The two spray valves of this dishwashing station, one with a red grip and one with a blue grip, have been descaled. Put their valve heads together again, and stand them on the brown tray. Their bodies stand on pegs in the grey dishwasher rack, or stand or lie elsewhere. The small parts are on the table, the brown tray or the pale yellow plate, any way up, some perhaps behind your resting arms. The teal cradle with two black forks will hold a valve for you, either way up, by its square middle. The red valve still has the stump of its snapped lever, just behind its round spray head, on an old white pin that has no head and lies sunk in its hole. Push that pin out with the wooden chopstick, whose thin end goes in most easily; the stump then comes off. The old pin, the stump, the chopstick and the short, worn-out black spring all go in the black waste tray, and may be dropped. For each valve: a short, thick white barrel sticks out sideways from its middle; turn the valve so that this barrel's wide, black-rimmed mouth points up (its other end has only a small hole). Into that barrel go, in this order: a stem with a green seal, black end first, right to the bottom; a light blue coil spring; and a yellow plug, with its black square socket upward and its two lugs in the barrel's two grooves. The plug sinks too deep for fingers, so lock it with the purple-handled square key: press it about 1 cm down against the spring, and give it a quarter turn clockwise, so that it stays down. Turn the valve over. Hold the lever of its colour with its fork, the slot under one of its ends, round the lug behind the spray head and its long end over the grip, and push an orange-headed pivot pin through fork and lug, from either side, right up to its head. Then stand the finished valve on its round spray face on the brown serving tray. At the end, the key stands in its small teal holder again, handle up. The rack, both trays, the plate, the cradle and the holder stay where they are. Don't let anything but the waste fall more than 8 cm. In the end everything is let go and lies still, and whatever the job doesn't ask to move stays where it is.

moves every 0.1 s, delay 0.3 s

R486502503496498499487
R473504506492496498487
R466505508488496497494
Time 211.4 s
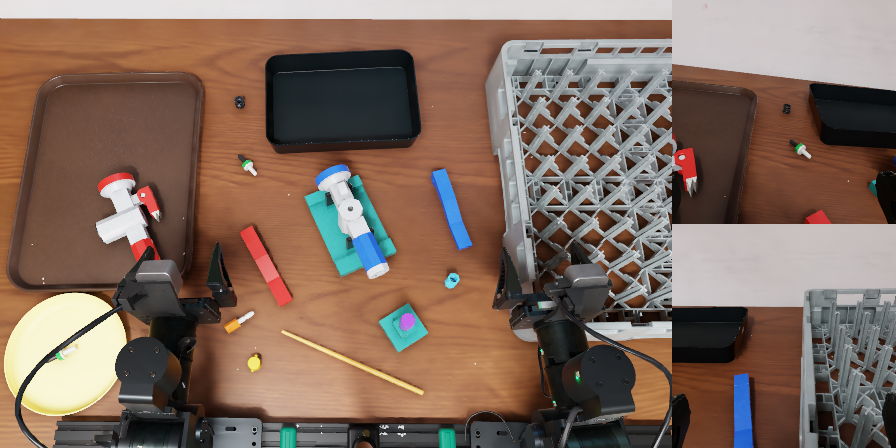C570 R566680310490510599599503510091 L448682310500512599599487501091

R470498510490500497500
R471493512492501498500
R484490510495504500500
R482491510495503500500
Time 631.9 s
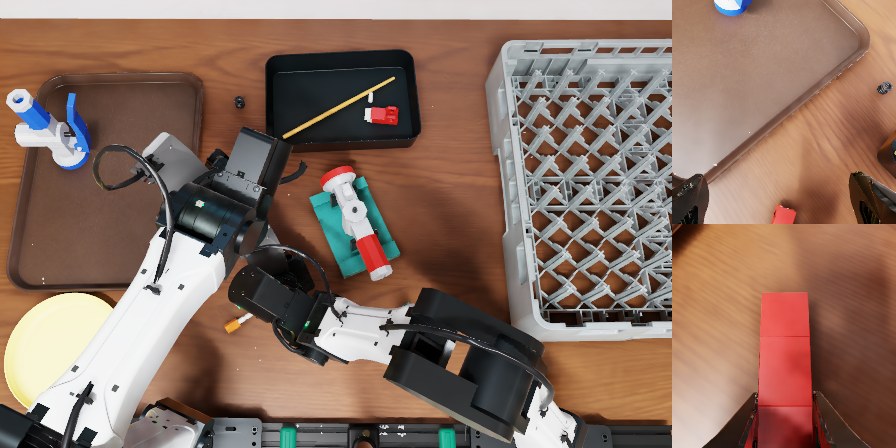C570 R468723318462567564586502550023 L451674329452571552564487576065

hold
hold
R502486499
R503471499500501502490
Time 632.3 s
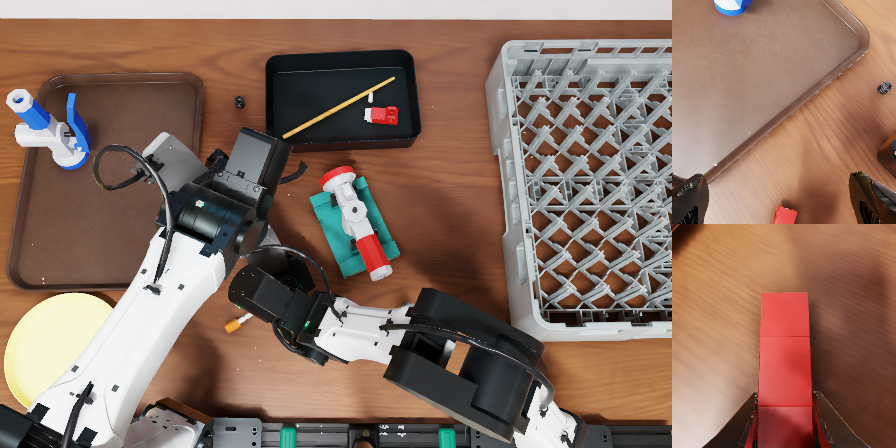C570 R468723318462566564587501550023 L451674329452571552564487576065

R502461499501501503490
R508454499502502505490 L499505497499502501479
R516447500503503507490 L498510493498505502479
R524446499503504507490 L496515489497508502489
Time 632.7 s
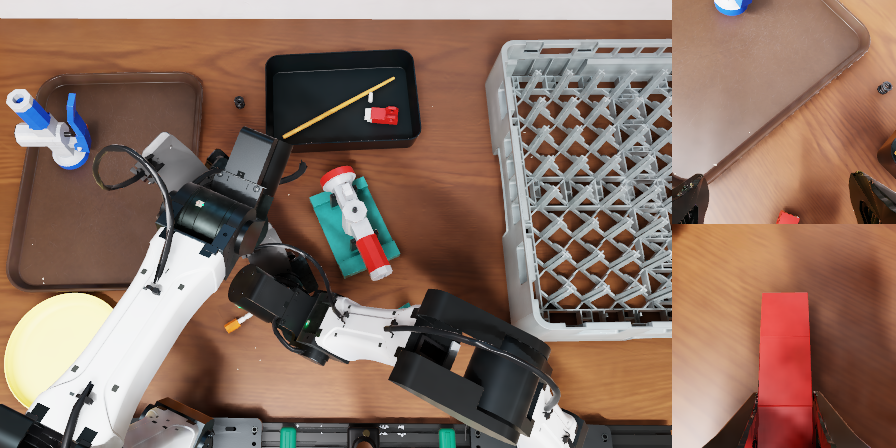C570 R471722317465569563587499549023 L451674329452571552564487576065

R520457500502503506490 L496517487496508503500
R524462504502505505490 L497518485495511503500
R529464504501505504490 L498519485496514502500
R534460505501506504490 L498521482495517502500
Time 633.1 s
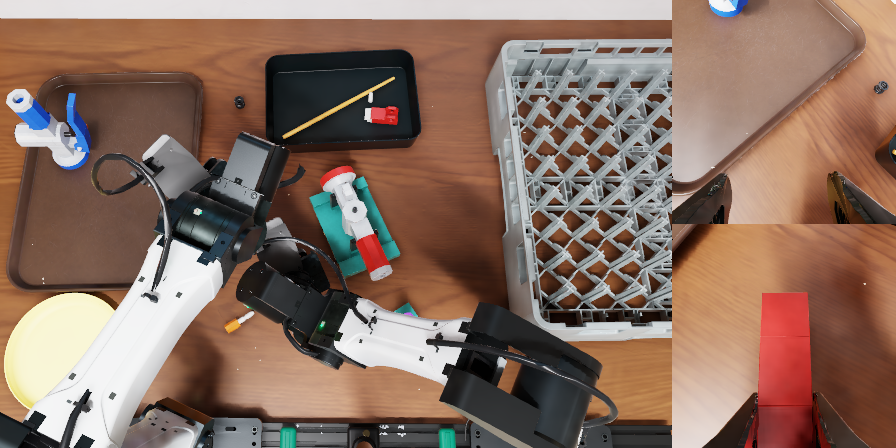C570 R476711315466568565588499548023 L451675328454570555566486574044

R524462505502505505490 L498518484494515502500
R525464506503505505490 L499520484494516503500
R530467506502505503490 L501522485494517503500
R537465508502506503490 L500524482494519503500
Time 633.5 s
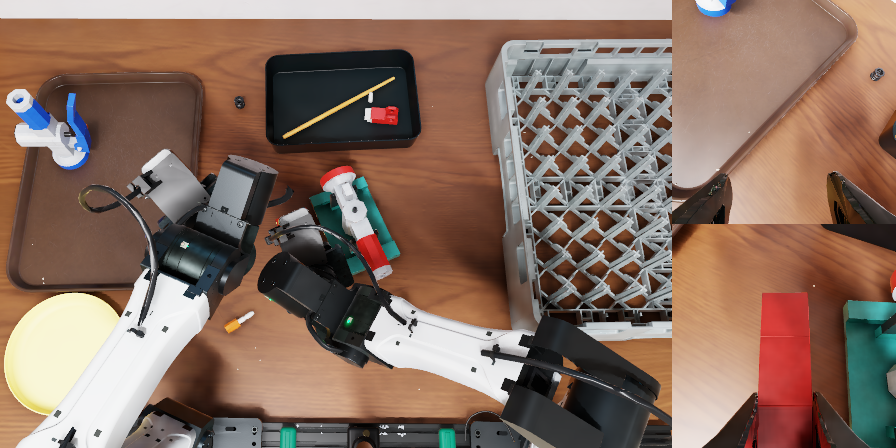C570 R486701316469568566591500542023 L450677324460568561575486565044

R527467508503505504490 L501521485494516502500
R527471509502505503490 L501521485494517502500
R532476509501505502490 L502523485495518502500
R538473512501507502490 L502525483495520503500
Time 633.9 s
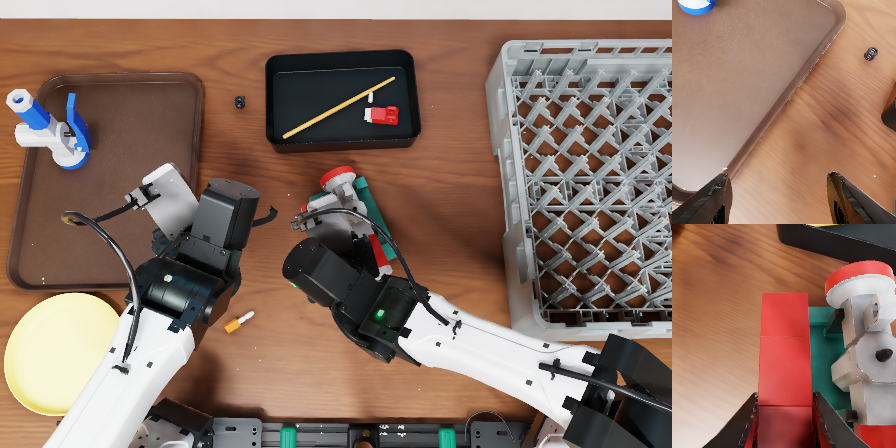C570 R496693319473568568593500537023 L449680321467568566583488555044

R526475508502504503490 L504522486495517502500
R525479510501504503490 L505522486495518502500
R528482513501504502490 L505523486495519502500
R535480518501506502490 L504524483496521502500
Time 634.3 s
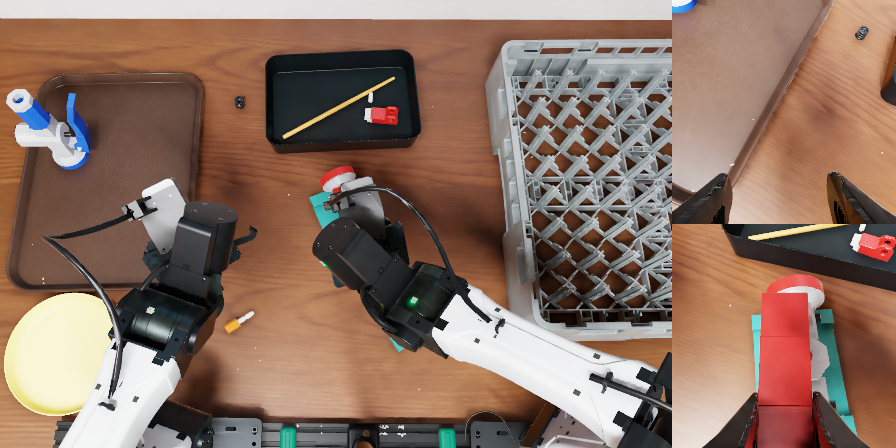C570 R506689322480569570596498529023 L449683318474568569589489545044

R524480513502503503490 L506521487496518502500
R518488518502504503490 L508522486496519502500
R515495525502504503490 L508523486496521501500
R517499531501506503490 L506526483496522501500
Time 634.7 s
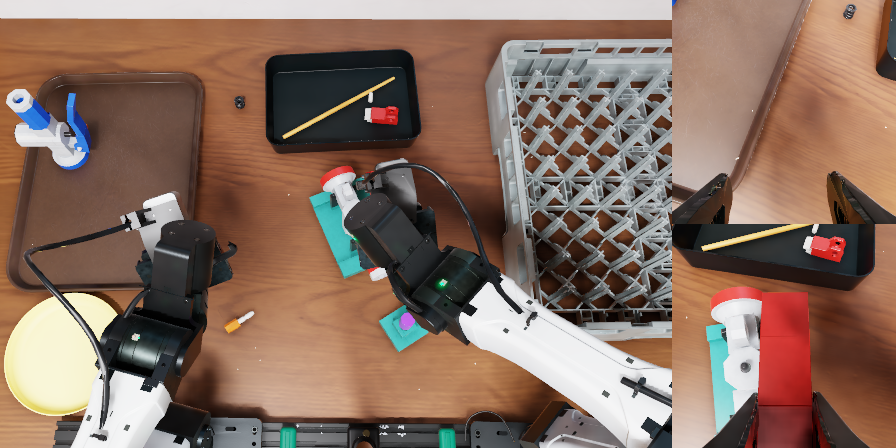C570 R518686327489570570598497519023 L448686314483567572595490531044

R508499523501503502490 L509527481496526501500
R498493513502500503490 L512528478497530501500
R492486508503497504490 L514530476497534501500
R492485507504497504490 L516530474497536501500
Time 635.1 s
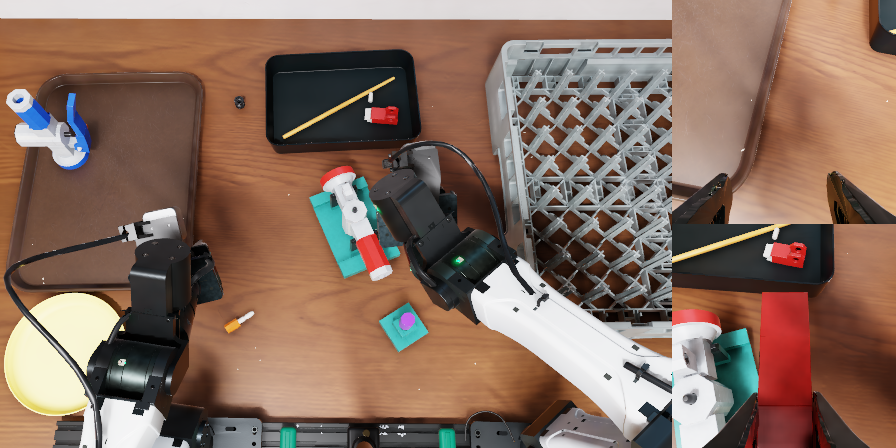C570 R525689334496572570599496510023 L447689310492567573598492518044

R492486507503497504490 L520529475497538500500
R493487506503498504490 L522528475499540499500
R495489505502498503490 L523526475501540497500
R497493503 L524525475502541496500
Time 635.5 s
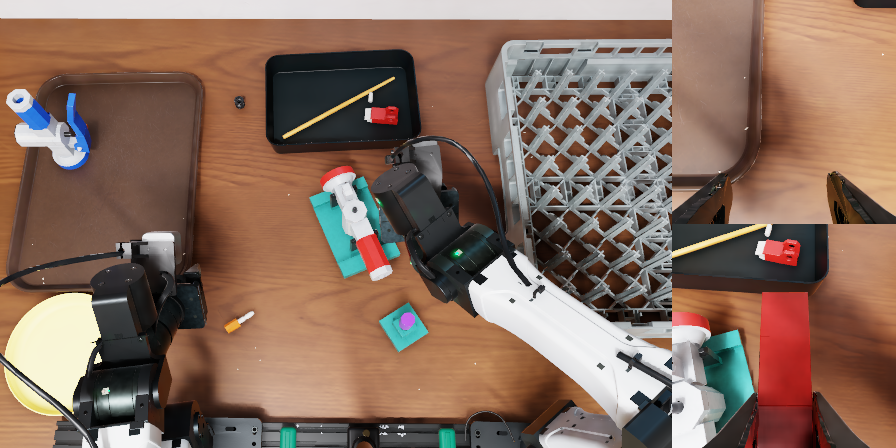C570 R525689335495571570599497511023 L445696303506571570600495497044

R498495501 L523520477505542498500
R499496501 L521514480509541500500
R500497500 L516508483512541502500
R500497500 L511505486515540504500
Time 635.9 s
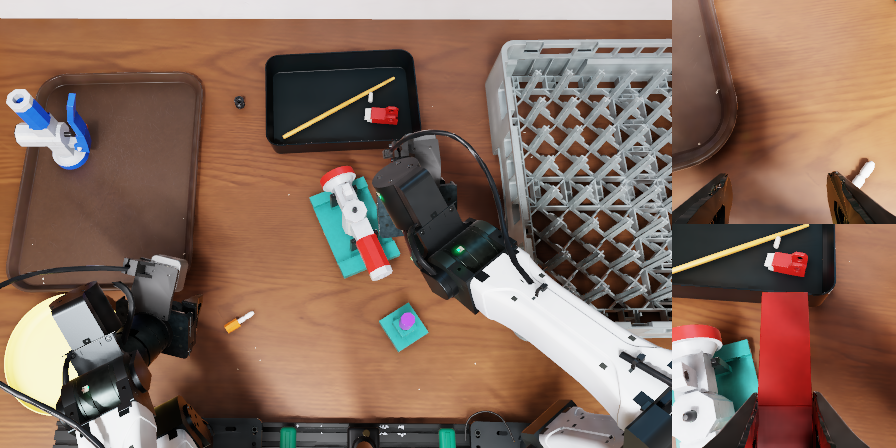C570 R523687336492570571599499513023 L445703296524575561596492473044

R500498500 L507503488517538505500
R500498500 L504503490518536506500
R500498500 L504500495516528505500
R500498500 L506502499515523503500
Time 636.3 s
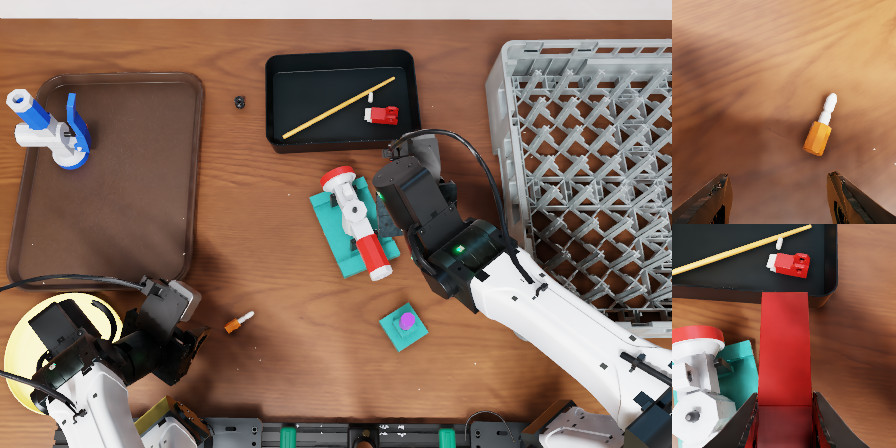C570 R523687336492570571599499513023 L448710287546576545579488439044

R500498500 L507504500513518502500
R500498500 L508505500511515500500
R501498500 L508504503509510499500
R500498500 L509504505507505498500
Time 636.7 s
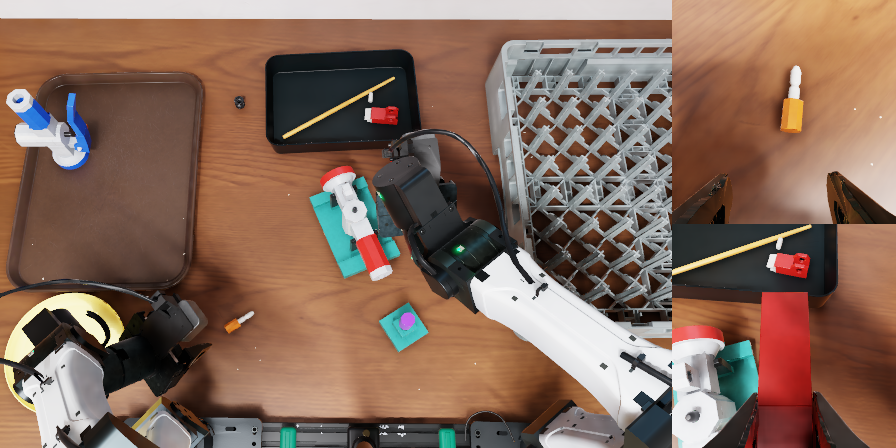C570 R523687336492570571599499513023 L449713284555574538561495421044

L512503506506502497500
L515504504504501495500
L518504502502499493500
L518503500501498492500
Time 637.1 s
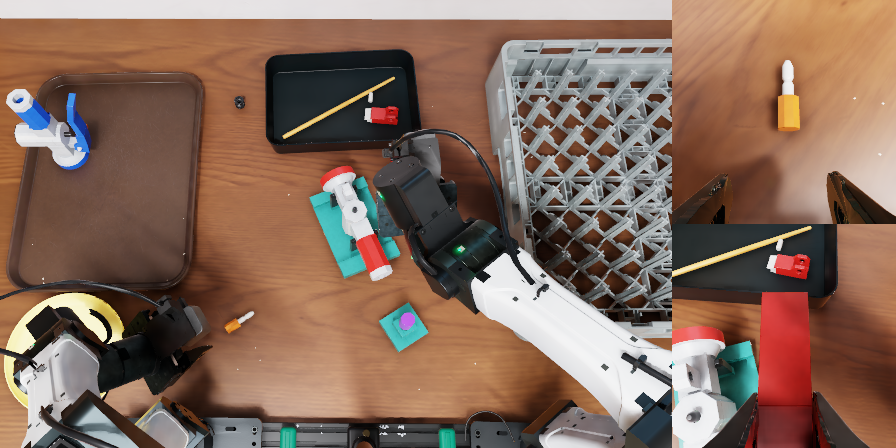C570 R523686336491570571599499513023 L449714285555575537554501416044

L517501498501498491500
L516499498502498492500
L515499498502498492500
L514499498503499493500
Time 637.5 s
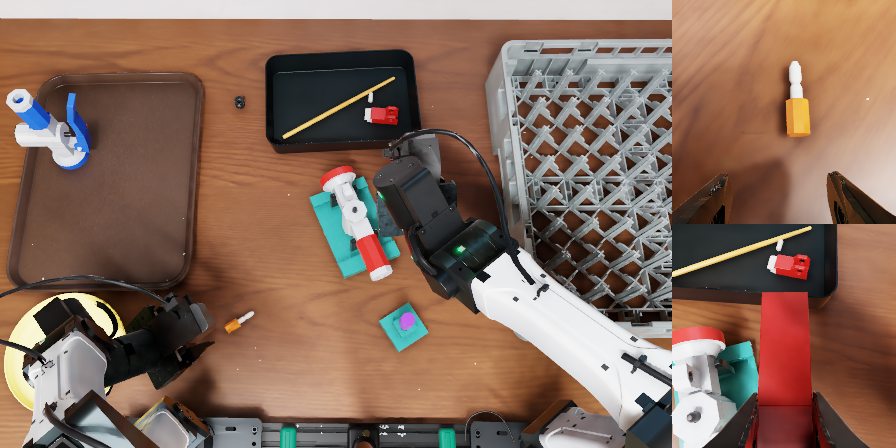C570 R523686336491570571599499513023 L450716286555575537554502416044

L514499499503499493500
L511498500503499494500
L507497501503499496500
L503498501
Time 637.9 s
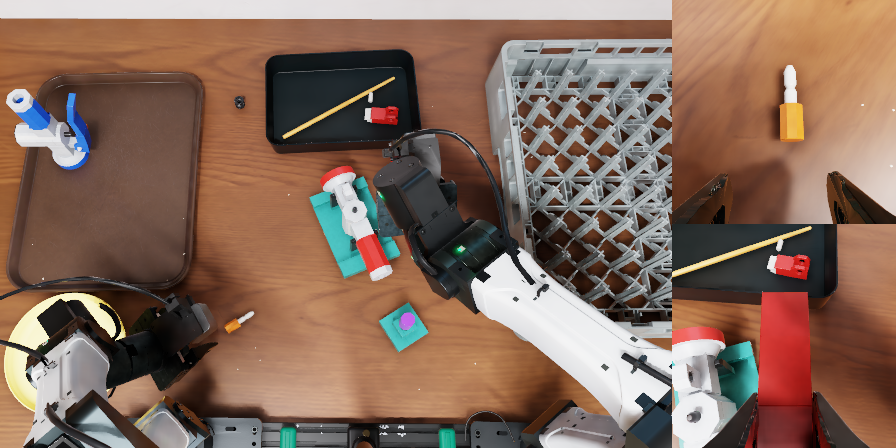C570 R523686336491570571599499513023 L452716286557573537555500416044

hold
hold
hold
hold
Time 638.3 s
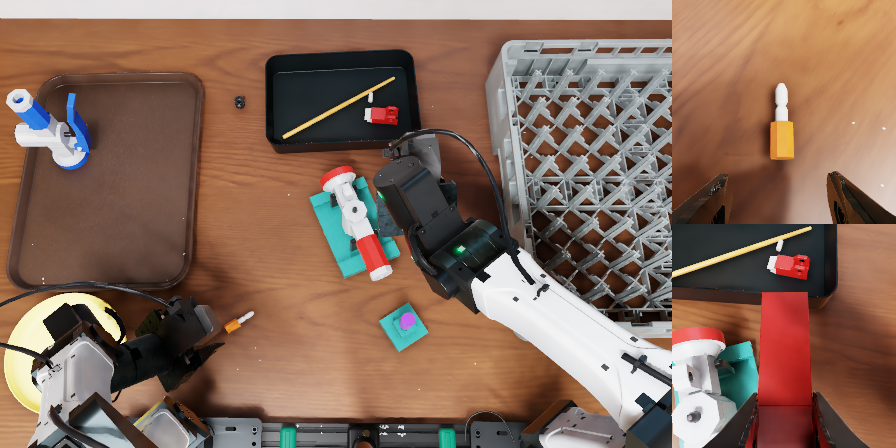C570 R523686336491570571599499513023 L453715286559570539555500417044

L502503500499501501500
L504505501
L505506501
L506506501
L506506502
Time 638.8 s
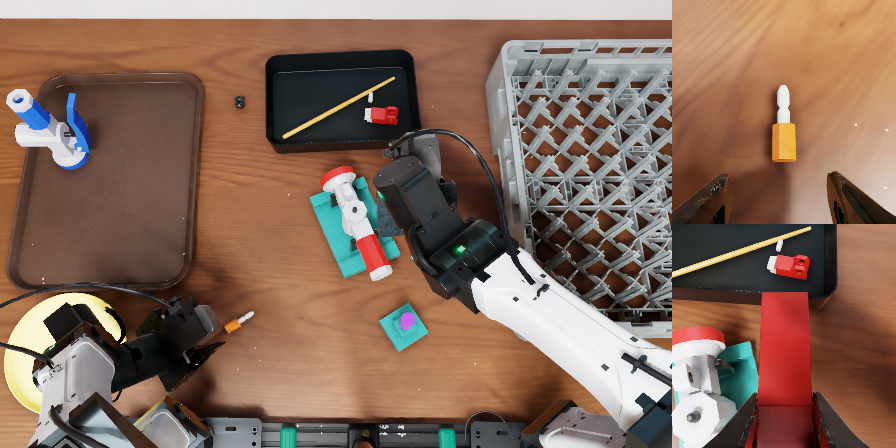C570 R523686336491570571599499513023 L454716287559570540554501416044

L506506502497499499500
L505505502497499498500
L505506501497499498500
L506506501497499498500
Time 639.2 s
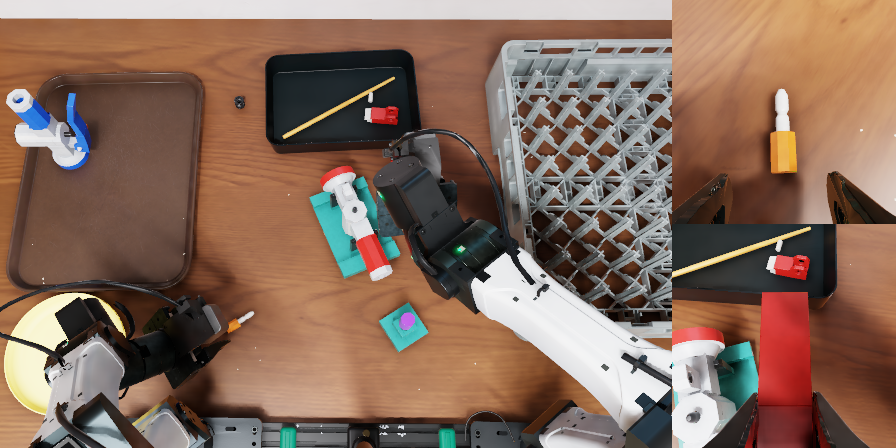C570 R523686336492570571599499513023 L455718287559571539554502416044

L507506501498498498500
L507506501497498498500
L507506501497498498500
L506506502497498498500
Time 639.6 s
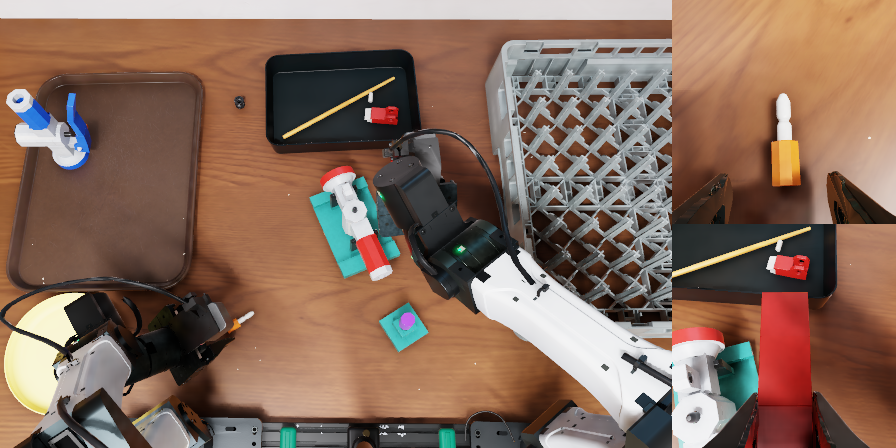C570 R523686336492570571599499513023 L456720289559571539553502415044

L506506501497498498500
L505504500496498498500
L503502499496499499500
L501502499497499499500
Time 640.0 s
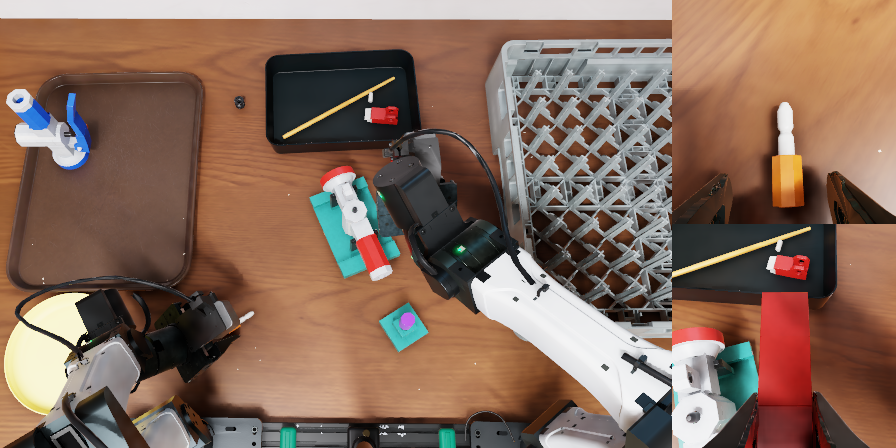C570 R523686336492570571599499513023 L458722290559571540554503416044

hold
hold
L499501500499499500492
L499501500499499500492
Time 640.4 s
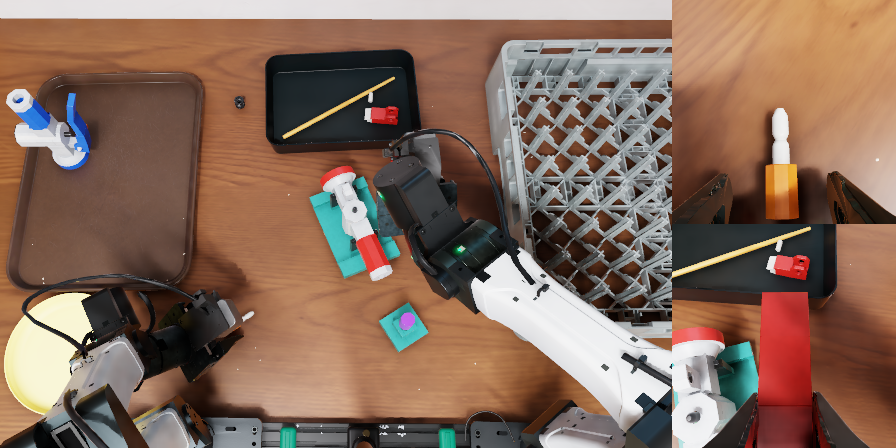C570 R523686336492570571599499513023 L459723290559571539554500416044

L499500500500500500484
L499500500500500501484
L499500500500500501484
L499500500500500501486
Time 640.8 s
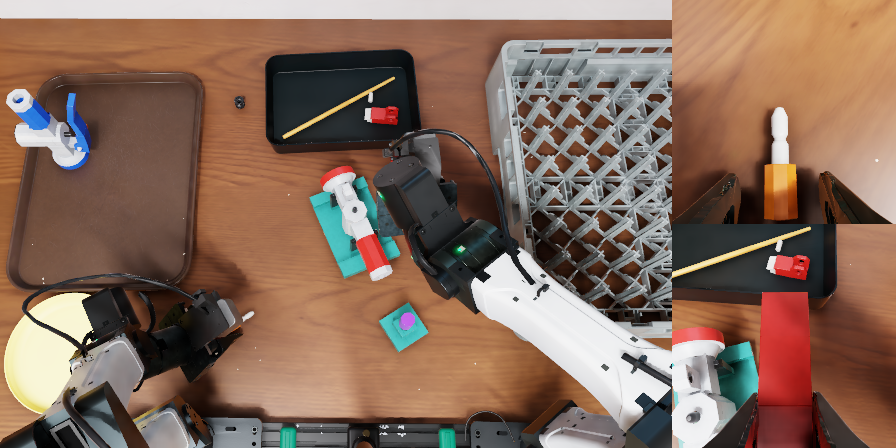C570 R523686336492570571599499513023 L459723290559571538555499416034

L499500500500500501488
L499500500500500501490
L499500500500500501495
L500500500500500500495
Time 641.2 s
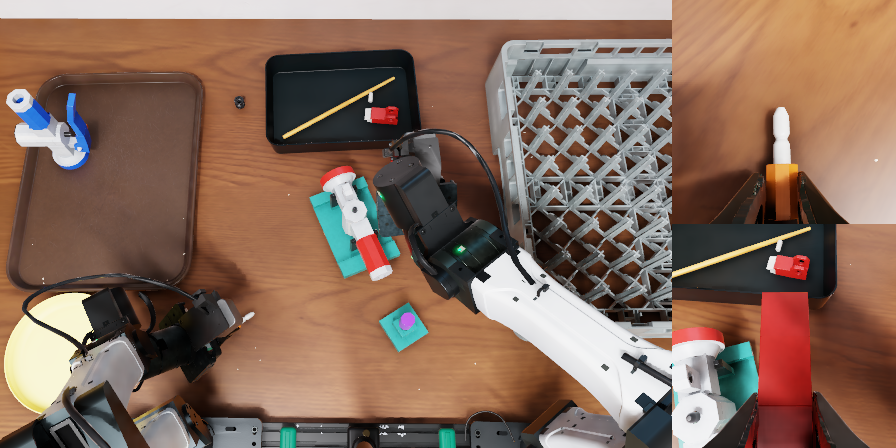C570 R523686336492570571599499513023 L459723290560571538555499416014

L500500500500500500494
hold
hold
hold
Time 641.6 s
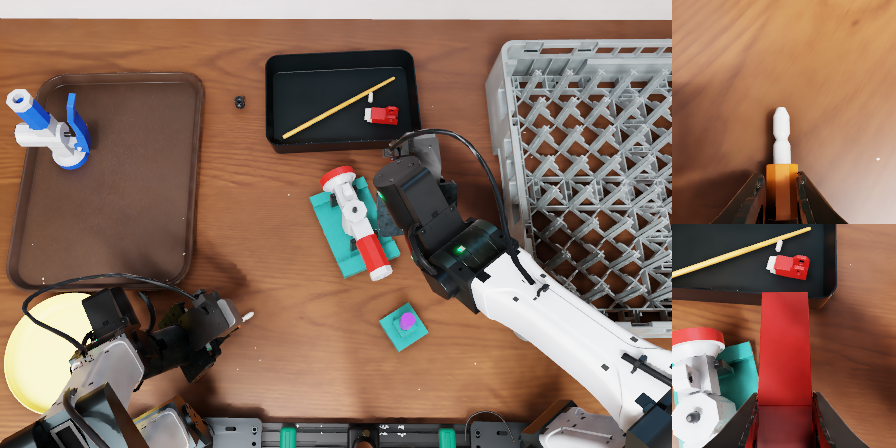C570 R523686336492570571599499513023 L459723290559571538555500416014

R494507493499496499490 L501486503
R486514487497491498490 L501472506502500501490
R478515484497487498490 L507469522501502501490
R473516482497484498490 L511473537500503500490
R473517483496483498490 L516480536494501496490
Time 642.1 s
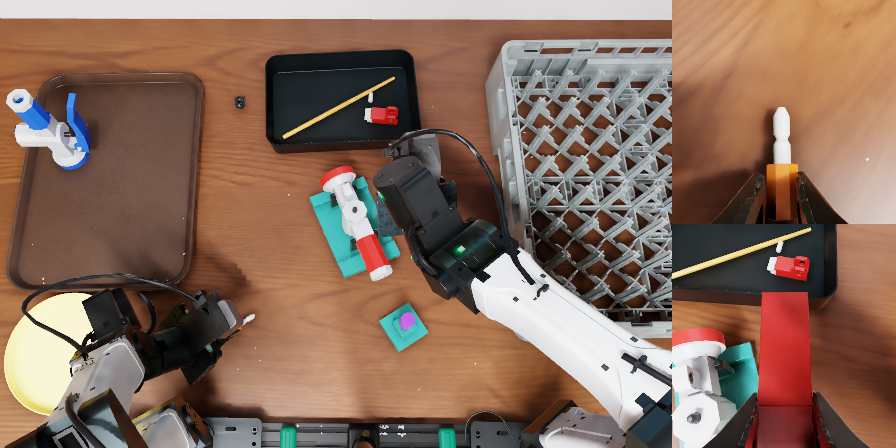C570 R522686336490569572599499514023 L461720288560571536554497416014

R475520483495484497490 L518483536491499495490
R476522484495484497490 L520482537491499495490
R476523485496485497490 L520480539493500495490
R483529488495488497490 L521480538493500495490
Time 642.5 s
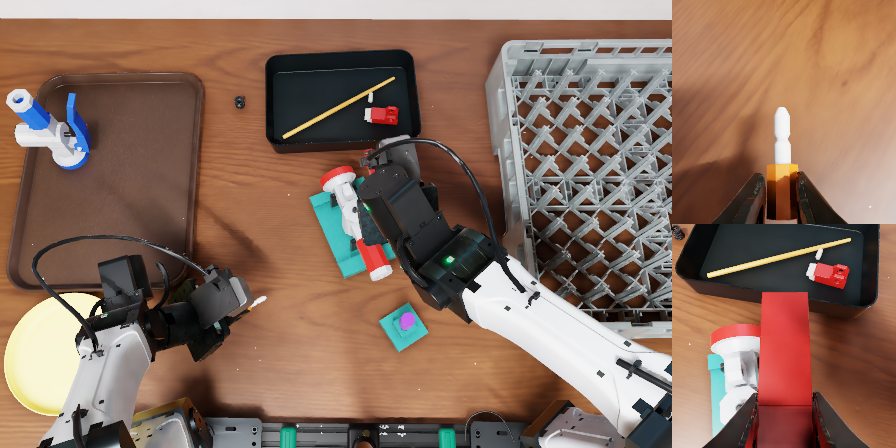C570 R514685333481568571597501526023 L465714296563571531548496413014

R491537489494492495490 L523479539493501495490
R497541490493494494490 L523479537493501495490
R500538489493495494490 L523480537494501495490
R500532490494495495490 L524480537494502495490
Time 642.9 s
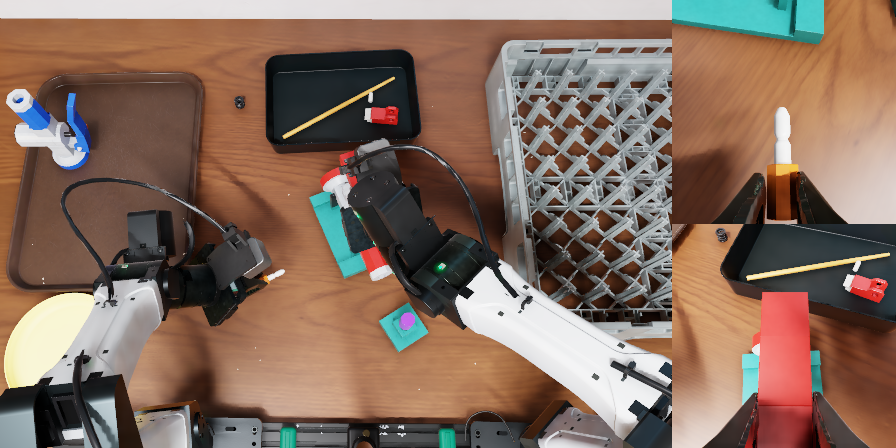C570 R507684332471565570593503536023 L472710306567571523545486412014

R500528490494496495490 L524480536494503494490
R501527491494496495490 L522481535496502495490
R501527491494496495490 L518484531498502496490
R501527491494496495490 L516487526499502497490
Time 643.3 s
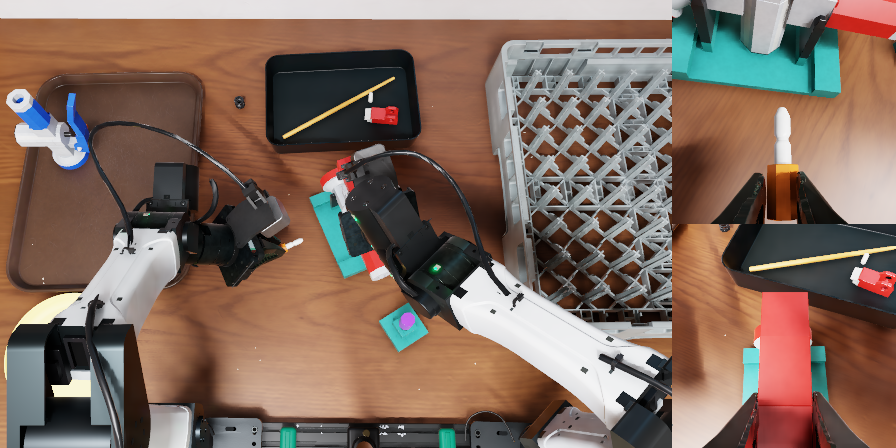C570 R507687331471566569593502537023 L480704319569570514542477412014

R501522492495497496490 L513489522500501497490
R500513495497498498490 L511491519500501497490
R499504498 L508492513500501497490
R500502499 L509494512
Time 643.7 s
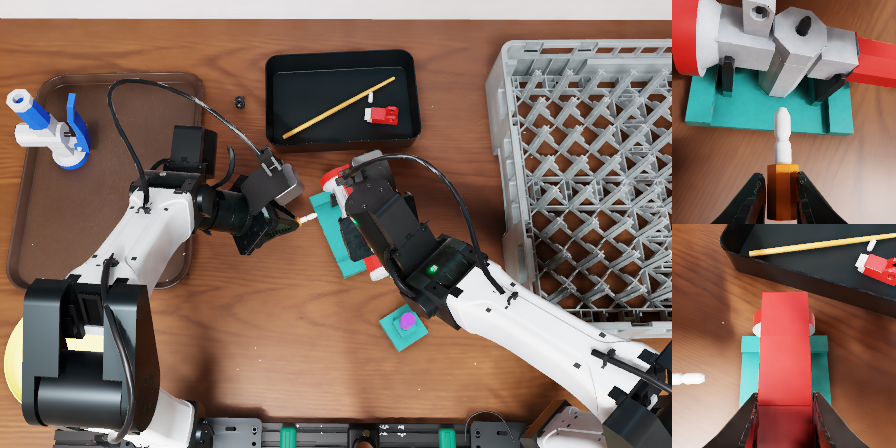C570 R507693330472570565592501539023 L484701327571570512540474412014

L510495511
L511496512501501498490
L510496513
L510496515503500499490
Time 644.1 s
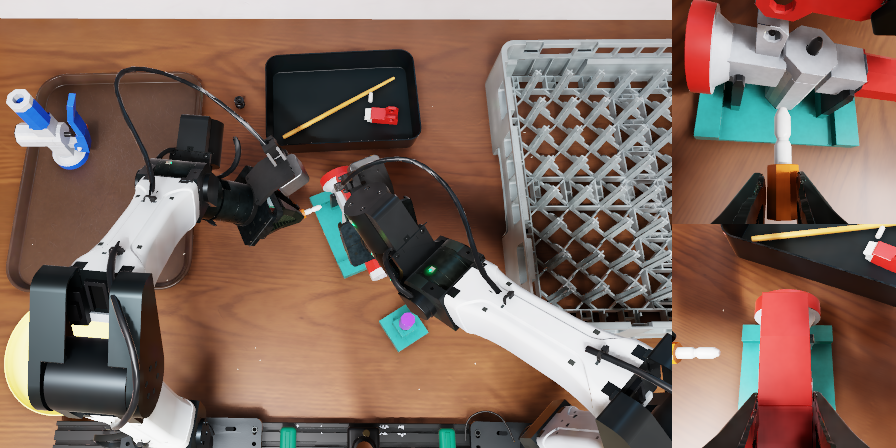C570 R507694329471571564591501540023 L486701328571570510540473412014

L508496514504500499490
L506496512503500499490
L504496510
L503497510
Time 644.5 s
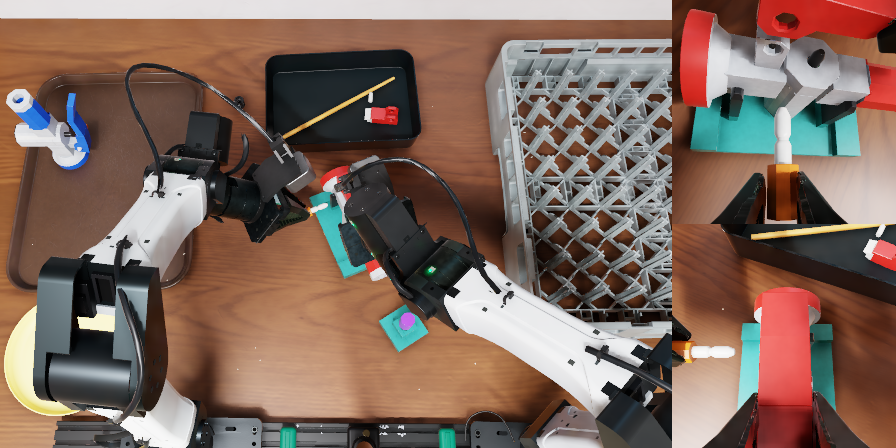C570 R507694329471571564591501540023 L488702329571569510539473412014

L503496510
L503497510
L502497508
L502498505
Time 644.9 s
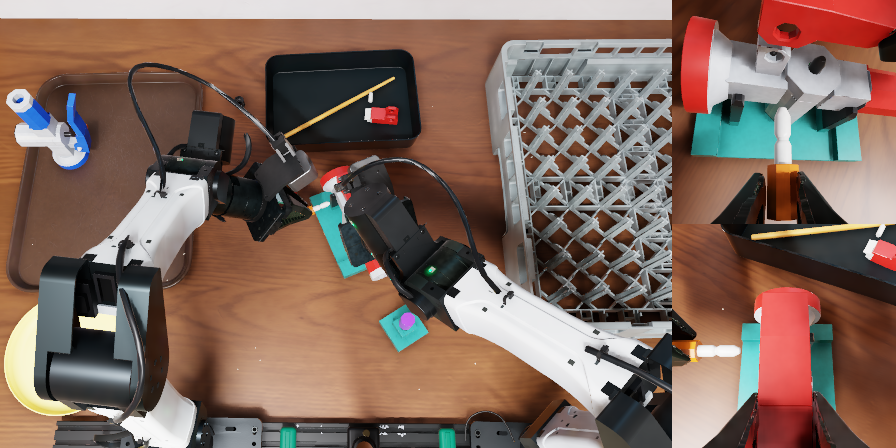C570 R507694329471571564591501540023 L489701330571569511539473412014

L501499502
hold
hold
hold
